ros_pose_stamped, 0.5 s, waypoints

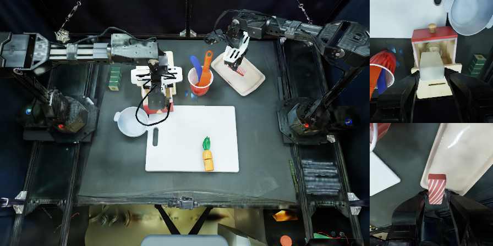R 195 -192 121, -14 -14 -98, 87 -49 -5, 24. L 55 99 205, 9 4 -100, -8 100 3, 37. Camera -316 14 894, 33 0 -94, 1 -100 1
right_pose: {position: {x: 0.1948, y: -0.1922, z: 0.1211}, orientation: {x: 0.859, y: 0.503, z: -0.094, w: 0.025}}
right_gripper: {position: 0.0243}
left_pose: {position: {x: 0.0550, y: 0.0988, z: 0.2051}, orientation: {x: -0.042, y: 0.998, z: 0.017, w: 0.046}}
left_gripper: {position: 0.0373}

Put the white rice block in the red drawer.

right_pose: {position: {x: 0.1861, y: -0.2232, z: 0.0658}, orientation: {x: 0.879, y: 0.438, z: -0.171, w: 0.077}}
right_gripper: {position: 0.0000}
left_pose: {position: {x: 0.0631, y: 0.1170, z: 0.2063}, orientation: {x: -0.062, y: 0.997, z: 0.001, w: -0.040}}
left_gripper: {position: 0.0000}
